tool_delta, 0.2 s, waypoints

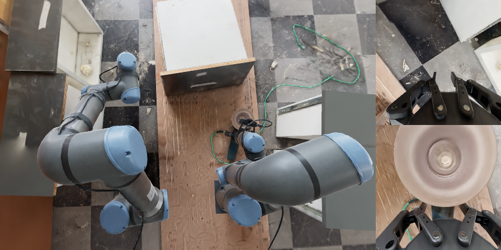R 298 1048 59, 4 99 17, 97 0 -25, 87. L -308 1006 296, -27 95 -13, -84 -16 52, 42. Camera 1095, 2 99 11, 100 -2 0

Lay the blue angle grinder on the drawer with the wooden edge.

R500500500500500500501 L510428504514487470499
